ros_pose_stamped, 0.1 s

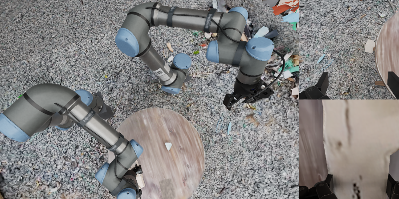R 480 -201 45, -21 1 -98, -6 -100 0, 70. L 374 392 336, 48 1 -88, 0 -100 -1, 88. Camera 358 -32 1057, -21 8 -97, 37 93 0
right_pose: {position: {x: 0.4804, y: -0.2015, z: 0.0450}, orientation: {x: -0.994, y: 0.032, z: 0.107, w: 0.002}}
right_gripper: {position: 0.0704}
left_pose: {position: {x: 0.3737, y: 0.3919, z: 0.3360}, orientation: {x: -0.968, y: 0.000, z: -0.249, w: 0.005}}
left_gripper: {position: 0.0875}

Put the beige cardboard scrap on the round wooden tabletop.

right_pose: {position: {x: 0.4796, y: -0.2017, z: 0.0407}, orientation: {x: -0.994, y: 0.031, z: 0.108, w: 0.001}}
right_gripper: {position: 0.0872}
left_gripper: {position: 0.0876}
